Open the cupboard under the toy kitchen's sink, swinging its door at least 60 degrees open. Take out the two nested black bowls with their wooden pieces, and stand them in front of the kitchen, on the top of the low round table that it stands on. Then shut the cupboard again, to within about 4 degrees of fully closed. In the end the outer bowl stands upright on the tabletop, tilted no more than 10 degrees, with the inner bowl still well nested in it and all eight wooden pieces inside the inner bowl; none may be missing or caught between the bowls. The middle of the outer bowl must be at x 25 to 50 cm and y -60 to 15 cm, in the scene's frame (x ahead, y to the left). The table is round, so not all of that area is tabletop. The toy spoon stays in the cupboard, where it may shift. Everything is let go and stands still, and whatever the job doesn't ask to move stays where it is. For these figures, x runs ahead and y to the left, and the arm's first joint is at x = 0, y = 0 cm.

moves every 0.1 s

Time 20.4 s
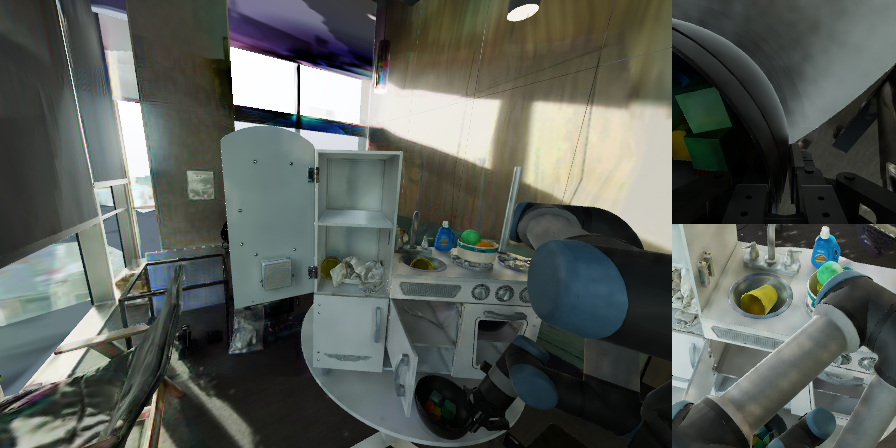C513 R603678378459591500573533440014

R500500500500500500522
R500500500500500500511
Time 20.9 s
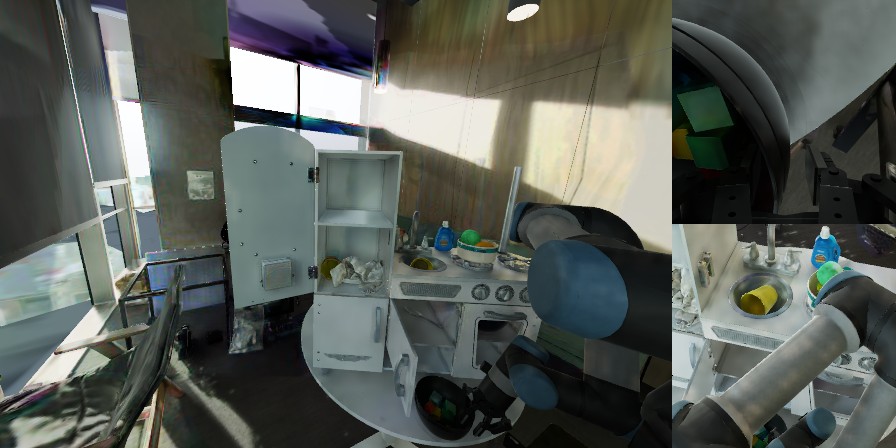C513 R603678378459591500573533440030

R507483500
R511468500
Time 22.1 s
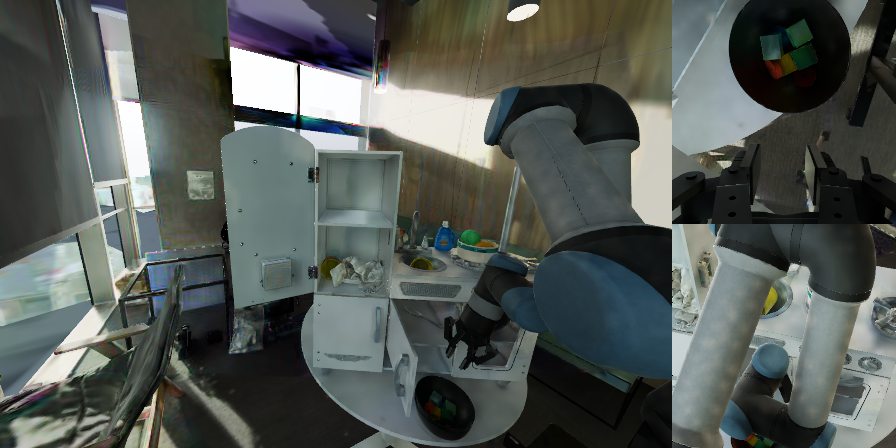C513 R584619379477597506553517417030

R461432501497515492500
R455437500497517491500
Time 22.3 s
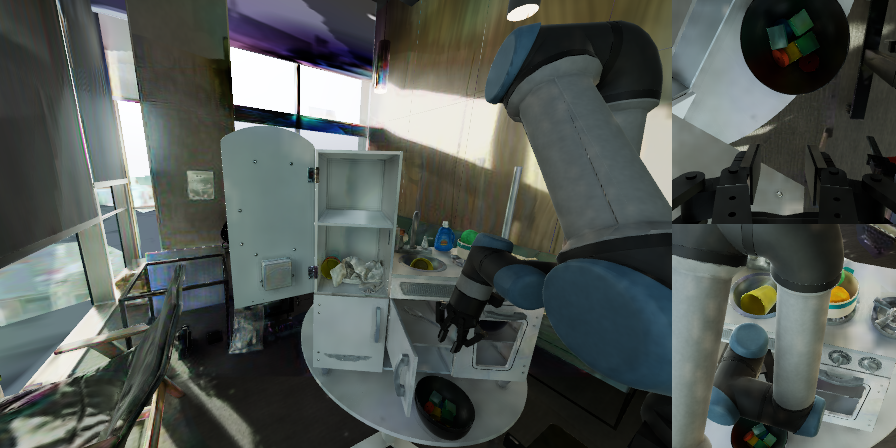C513 R579610379481598505548514413030

R450443499497519490500
R441461500497522488500
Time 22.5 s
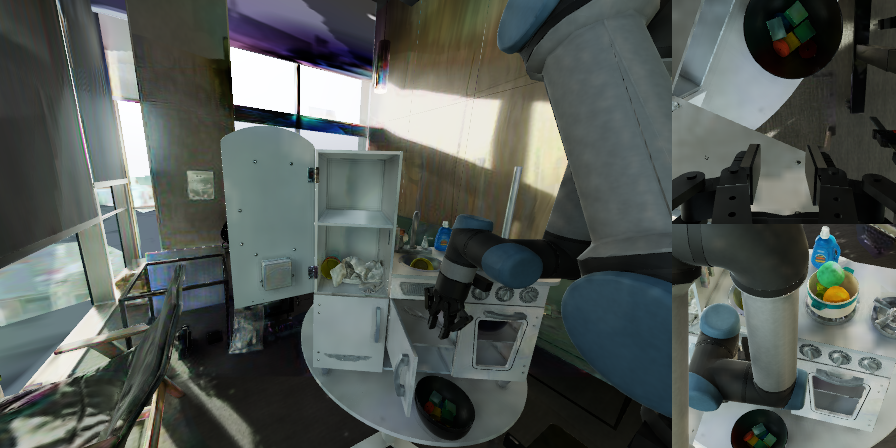C513 R567598379489599505535509407030

R436475499497524487500
R440493499497523488500
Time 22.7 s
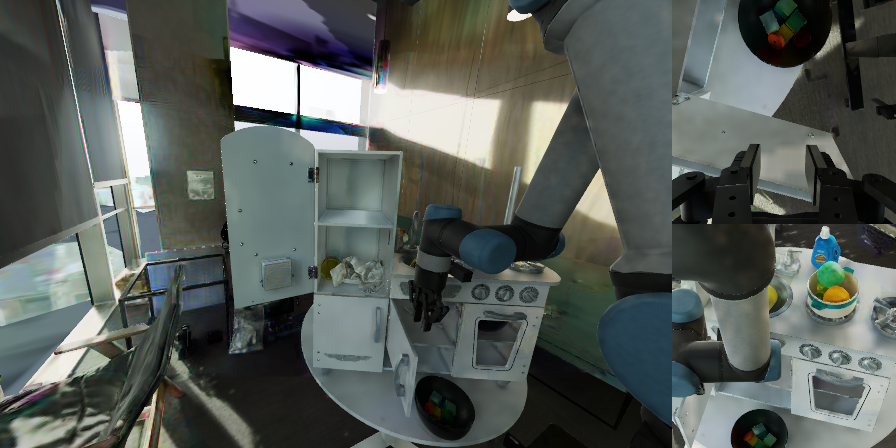C513 R556594379498600504521504402030

R448499498497520489500
R463503499497514492500
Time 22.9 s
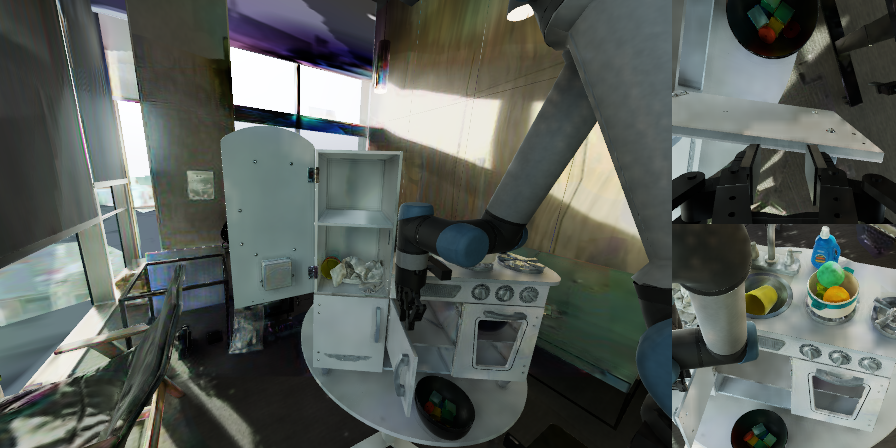C513 R547594379505600502509501400030

R472503499498511494500
R487502499499505498500
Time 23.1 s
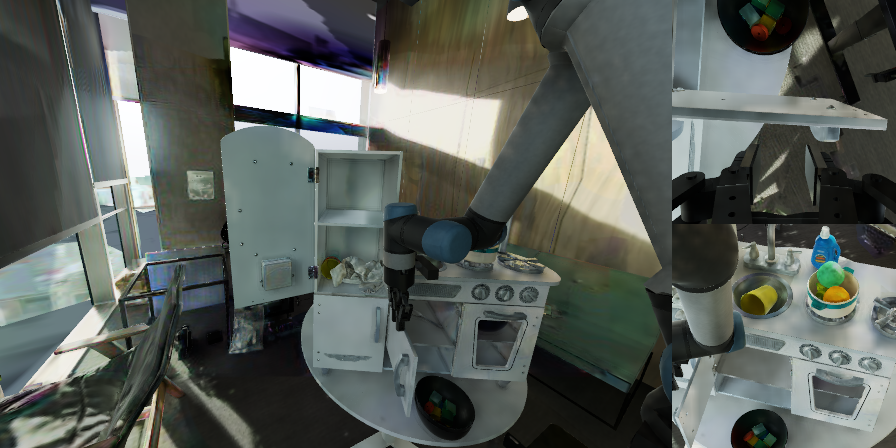C513 R543595379508600500503500400030

R494501499
hold
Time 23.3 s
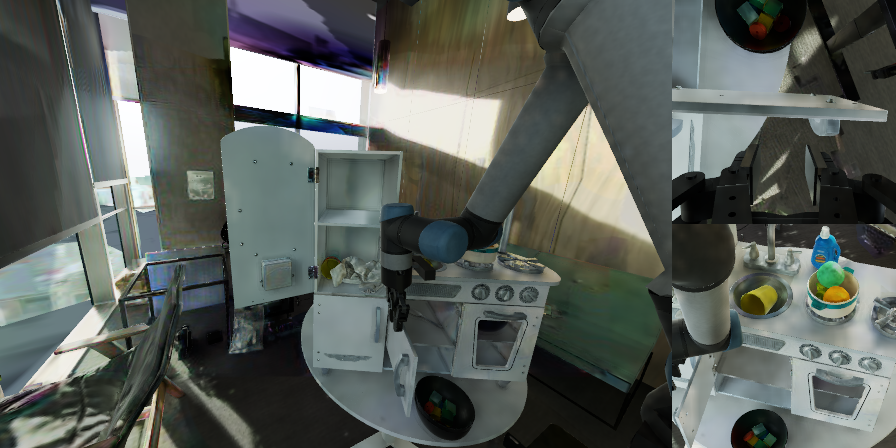C513 R542595379508600500503500400030

hold
hold
R500509499
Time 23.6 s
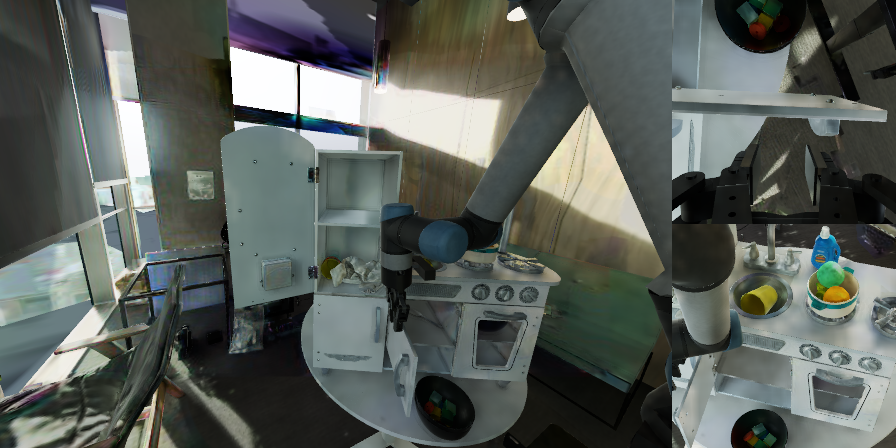C513 R542595379508600500503500400030

R500519499
R504532499
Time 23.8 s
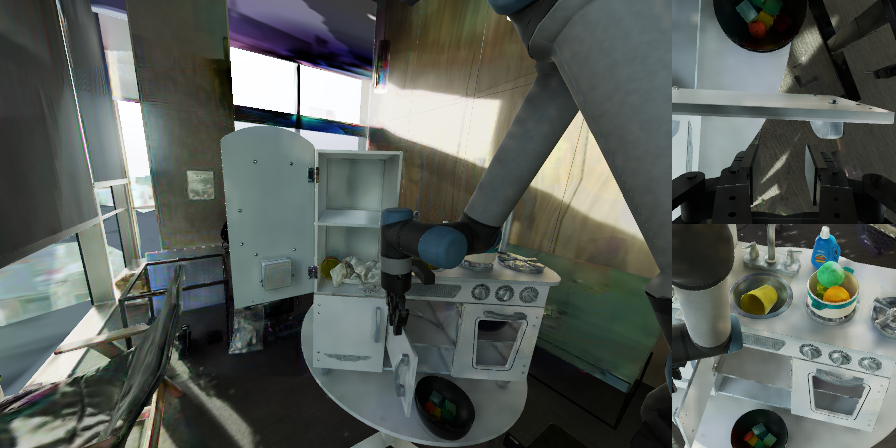C513 R542599379508600500503500400030

R507539499500499500500
R520531499500492500500
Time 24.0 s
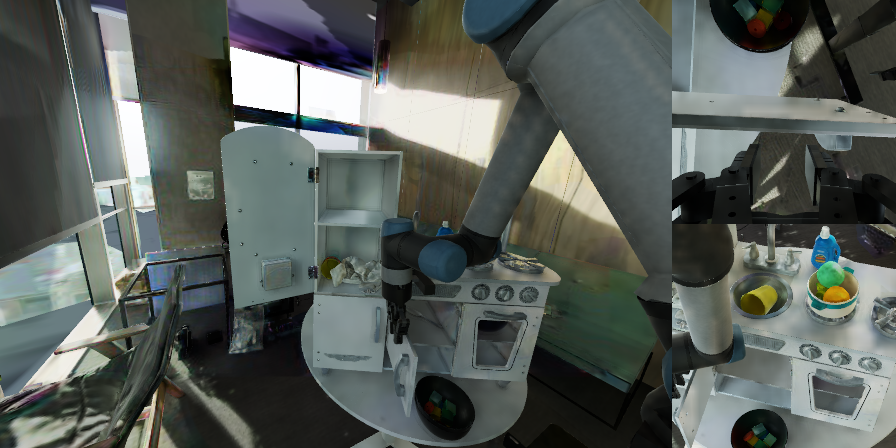C513 R544606379508600501504500400030

R530519499500486499500
R542506502500475499500
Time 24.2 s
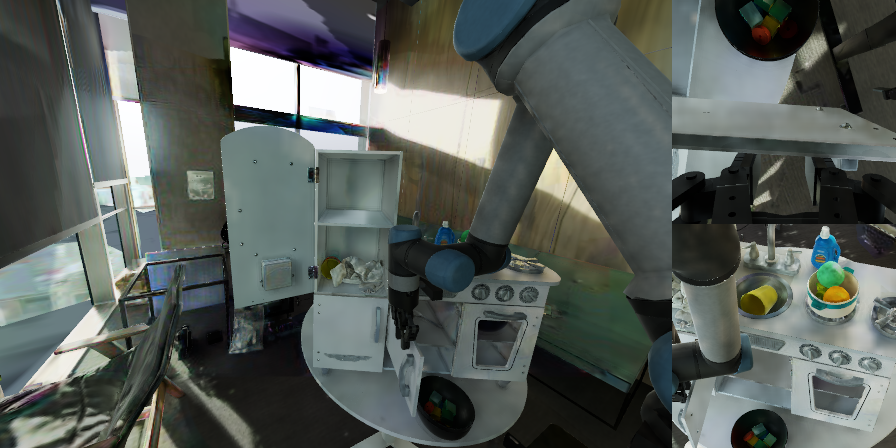C513 R549608379509600502515500401030

R546504505500469499500
R549501511499464500500
